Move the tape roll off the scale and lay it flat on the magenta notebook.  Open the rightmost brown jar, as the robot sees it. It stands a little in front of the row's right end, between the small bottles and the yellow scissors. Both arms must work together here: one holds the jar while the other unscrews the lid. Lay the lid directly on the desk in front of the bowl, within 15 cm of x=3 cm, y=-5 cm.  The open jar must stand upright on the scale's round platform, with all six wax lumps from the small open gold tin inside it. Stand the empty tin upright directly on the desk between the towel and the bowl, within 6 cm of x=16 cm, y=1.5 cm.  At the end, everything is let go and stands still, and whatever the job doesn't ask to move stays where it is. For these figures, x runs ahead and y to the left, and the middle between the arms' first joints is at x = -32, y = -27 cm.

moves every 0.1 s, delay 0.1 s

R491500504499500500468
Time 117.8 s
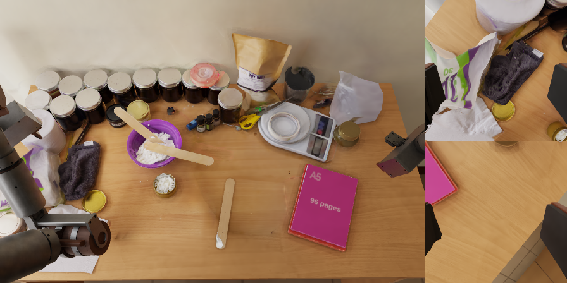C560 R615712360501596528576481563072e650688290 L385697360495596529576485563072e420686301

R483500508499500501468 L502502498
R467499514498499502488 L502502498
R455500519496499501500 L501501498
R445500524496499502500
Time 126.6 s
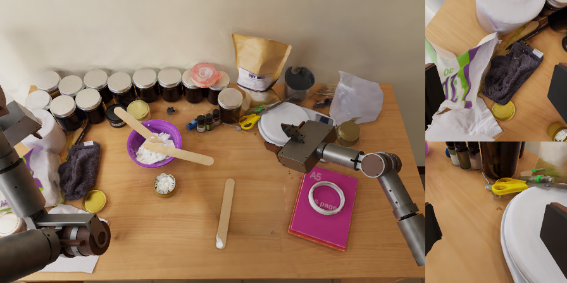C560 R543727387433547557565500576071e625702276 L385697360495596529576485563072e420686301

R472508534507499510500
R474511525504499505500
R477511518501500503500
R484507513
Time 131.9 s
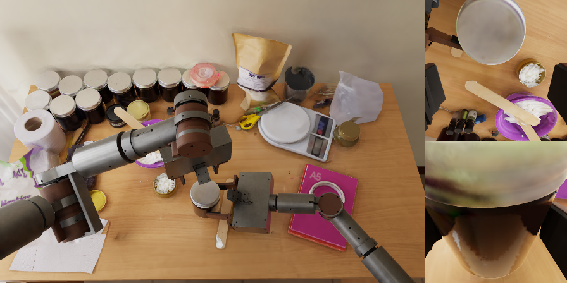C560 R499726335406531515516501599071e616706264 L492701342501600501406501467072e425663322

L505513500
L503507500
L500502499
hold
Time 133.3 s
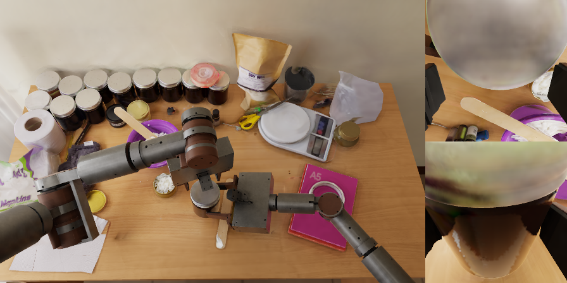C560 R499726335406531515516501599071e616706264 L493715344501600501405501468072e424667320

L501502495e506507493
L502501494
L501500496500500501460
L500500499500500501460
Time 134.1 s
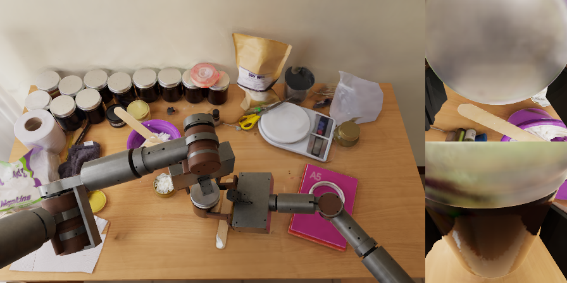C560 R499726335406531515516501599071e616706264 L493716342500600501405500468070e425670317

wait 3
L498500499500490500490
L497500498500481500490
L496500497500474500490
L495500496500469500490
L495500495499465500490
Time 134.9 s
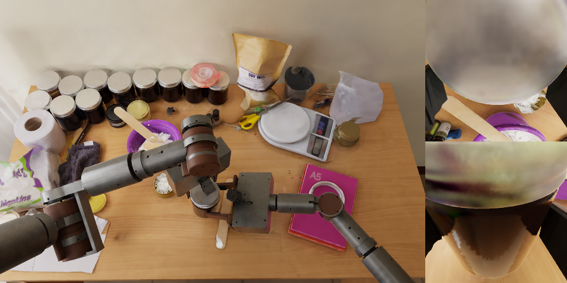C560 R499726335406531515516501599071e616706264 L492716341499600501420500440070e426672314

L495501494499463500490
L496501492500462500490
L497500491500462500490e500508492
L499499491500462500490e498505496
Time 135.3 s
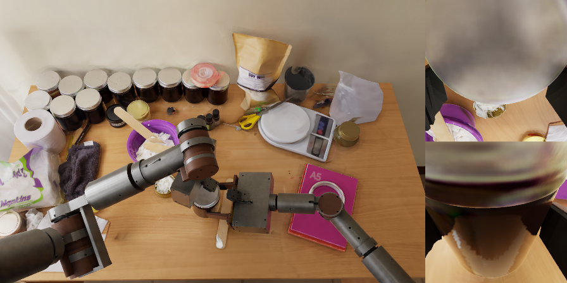C560 R499726335406531515516501599071e616706264 L489717338499600500468500405070e429678308

L499499493500463500490
L501500492500466499490
L502499492500469500490
L502499494500473500490e500500500
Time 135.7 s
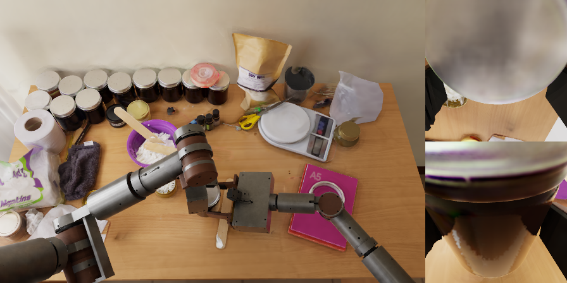C560 R499726336406531515516501599071e616706264 L489716335499600500523501403070e430681304

L503500495500477500490e495498506
L500494499500489500490
L500486500
L500483500e496488516
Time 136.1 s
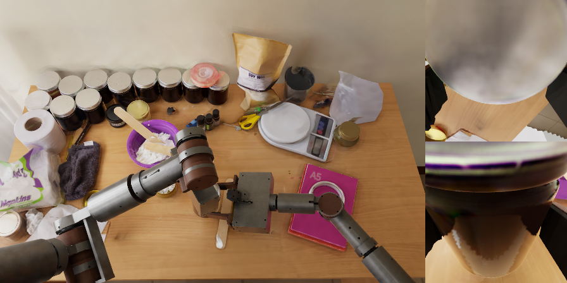C560 R499726335406531515516501599071e616706264 L490715333499600500548500412070e431681304

L500481500e494484520
L499489501
L500497501
hold
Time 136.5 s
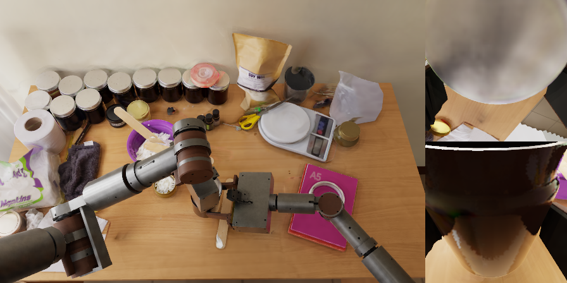C560 R499726335406531515516501599071e616706264 L490708333501600500548500412070e429677309

hold
L483502502500503500490
L466503504500506500490
L451504505500507500490e451507514
L441504506501509500490e439506515
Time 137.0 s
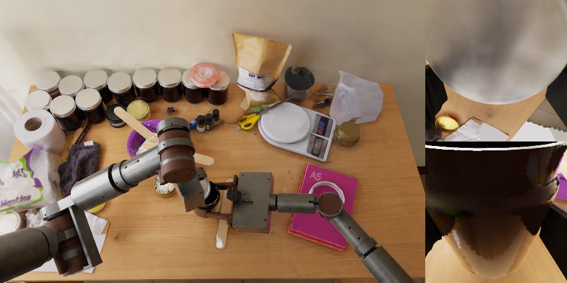C560 R499726335406531515516501599071e616706264 L481709334500600500542500409070e421679310

L436505507501510501490
L436506506500510501490
L442518505500510500490
L446531505500510500490
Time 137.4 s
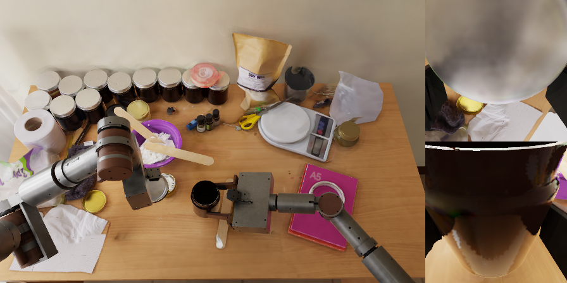C560 R499726335406531515516501599071e616706264 L454712336500600501527500404069e396682312

L464545503500509501490e450508484
L480558502501508501490e466510481
L489552499500506501490
L493541498500504501490
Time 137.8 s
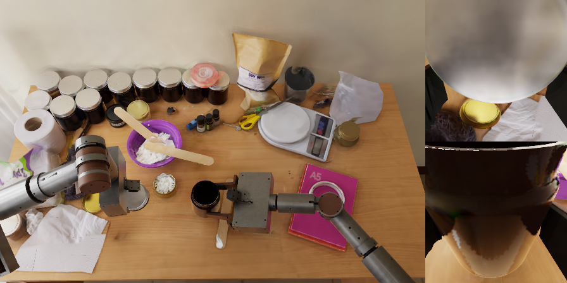C560 R499726335406531515516501599071e616706264 L441735337500600501513501401069e376686305

L496528499
L498517499
L499512499e505508491
L499511499e505508490
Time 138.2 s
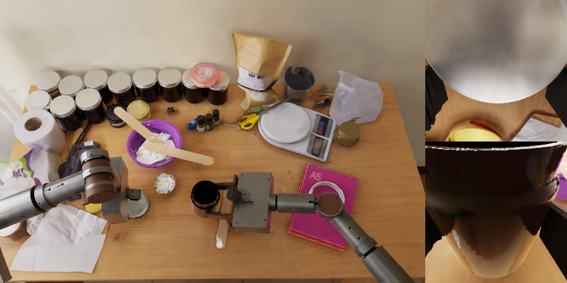C560 R499726335406531515516501599071e616706264 L440743337500600502510502401069e374689301

L501506499499501500514
hold
hold
hold
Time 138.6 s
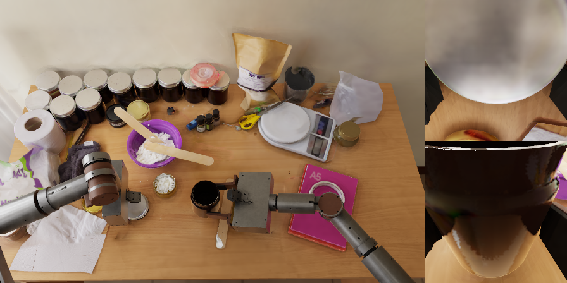C560 R499726335406531515516501599071e616706264 L440745337500600501509501400075e375691299

hold
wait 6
L494495500
L488490499
L492482500501499498500
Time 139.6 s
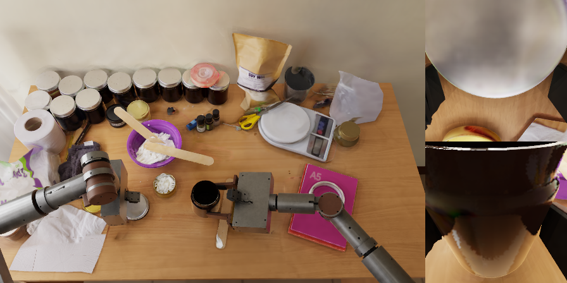C560 R499726335406531515516501599071e616706264 L438744337500600501509501400073e374690299

L497476501501498495500
L508482503504495483500
L516490505507492472500
L516494504507491469500
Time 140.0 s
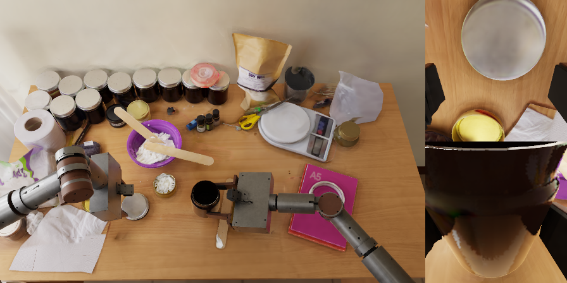C560 R499726335406531515516501599071e616706264 L441735338519598506515504401073e367691293

L517496504506491468500e476519436
L517499502506489468500e486520428
L516496505508487469500
L515500502509481474500
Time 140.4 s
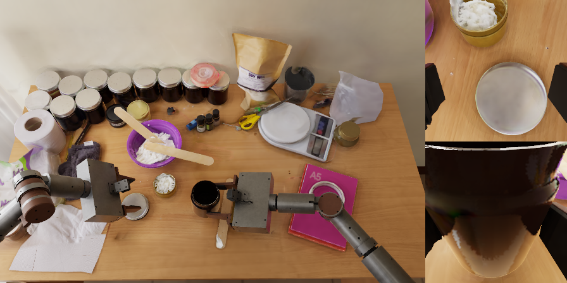C560 R499726335406531515516501599071e616706264 L449732341561575524531505405073e359699266

L516501501509475478500
L517500500509473482500
L517501498508470485500
L512502498506476489500
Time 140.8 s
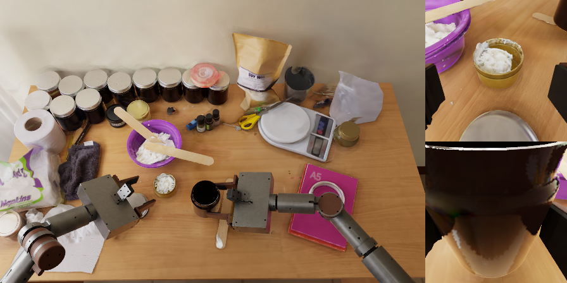C560 R499726335406531515516501599071e616706264 L457730344563544564569504428073e379705229

L510503497504483491500
L506501499502491496500
L502501499e499499498
Le490501502
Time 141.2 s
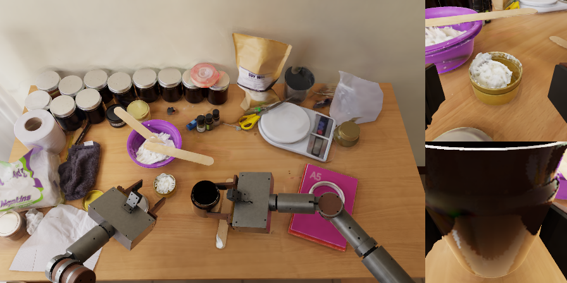C560 R499726335406531515516501599071e616706264 L460730343555537575580501440073e398703214

hold
hold
hold
hold
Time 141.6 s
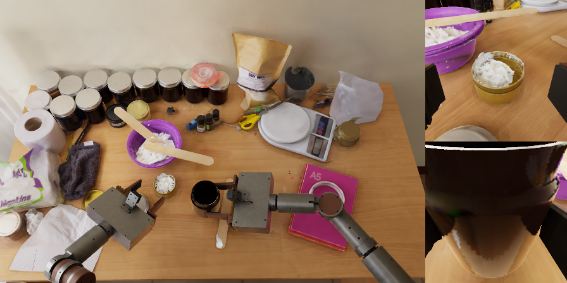C560 R499726335406531515516501599071e616706264 L460731343556537574580502440073e397704214

hold
L505508505496501502500
L510515511492501505500
L510512513494500505500
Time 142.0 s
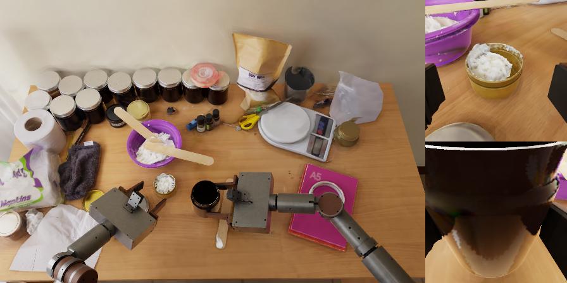C560 R499726335406531515516501599071e616706264 L462735345555544571579501438073e398705218

L509509511496500504500e498506521
L507510508497500502500e486506519
L506508507
L505508506
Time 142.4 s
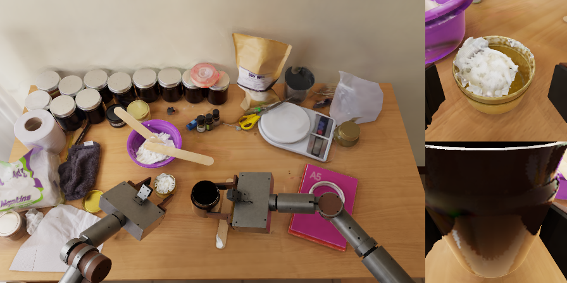C560 R499726335406531515516501599071e616706264 L465738348553549569579500439073e400707225

L504508506
L504508506e488503513
L504508506e486503514
L503505503500501501495
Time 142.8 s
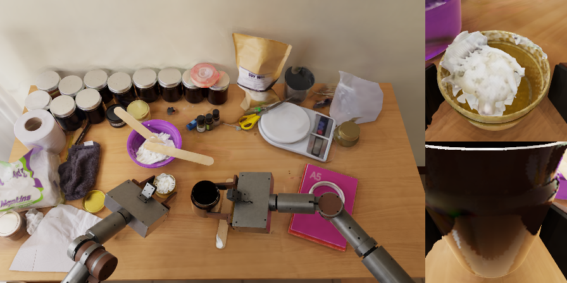C560 R499726335406531515516501599071e616706264 L466742351553549569580500439073e398707228

L501500501500500500495
L500500500500500500493
L500500500500500500493
L500499501500500500493
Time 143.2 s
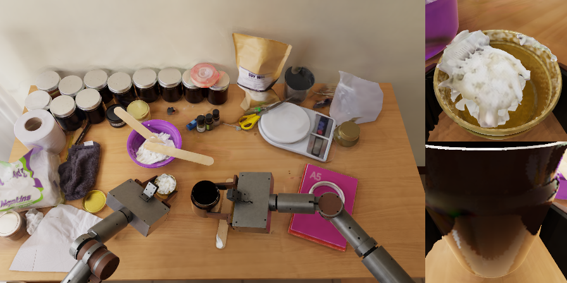C560 R499726335406531515516501599071e616706264 L467742352553549569579500439065e397708230

L500500500500500500495
L500500500500500500495
L500500500500500500507
hold
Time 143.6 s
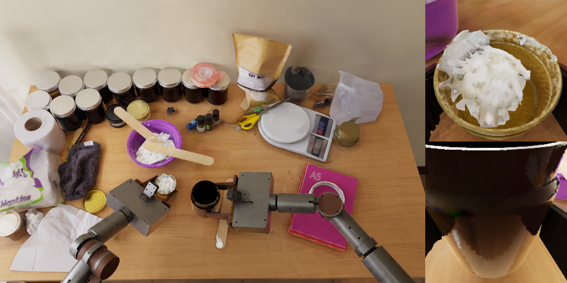C560 R499726335406531515516501599071e616706264 L467742352553549569579500439064e397708230

hold
hold
R499499501495499498490 L500488498
R498498502489497496490 L500475495
R497496504489497496490 L501467496502510503500
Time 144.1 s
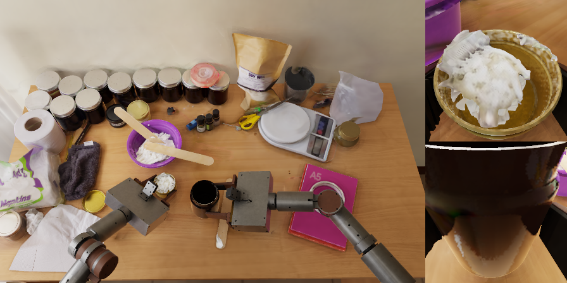C560 R498726336407535510514509599071e615705268 L467737351553549569579501439064e391708235

R498496505489498497490 L501462499504520506500e430502556
R498496504488497497490 L499467502505528509500e410490584
R497496504488497496490 L499473504506533510500
R497496504488498496490 L499472506506532510500
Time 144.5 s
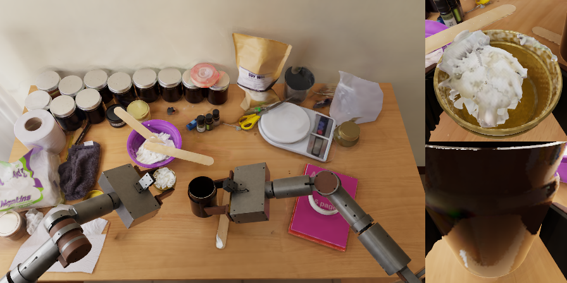C560 R497725337409541499512527596071e613703278 L468724350571553547549511413064e367701260

R498496504488498496490 L498473506506531510500
R498496504488497496490 L501475506509531512500
R497495504488497497490 L507473507511529514500e487439579
R497495504488497497490 L510479506513525516500
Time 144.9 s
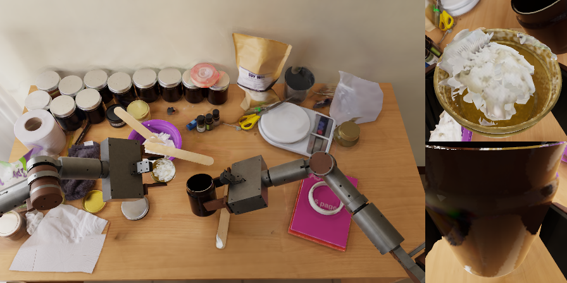C560 R497723338411545489510542590071e611699287 L469715351576562521507525403064e350683293

R497496503488497496490 L515480507516522515500
R498497503491498497490 L521482506518519514500
R498497503493499498490 L524485504519517515500e542496527
R499498502496500499490 L526487503520515515500e548505519
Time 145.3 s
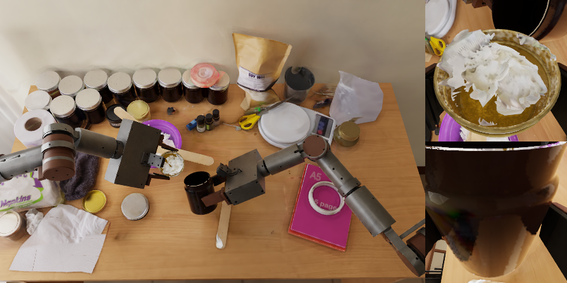C560 R496722339414547478510557582071e606695294 L476707354562577516464546419064e360668315

L528487503521514515500
L523490501516512512500
L518493500512509509500e535508503
L510496500507505504500e523514495
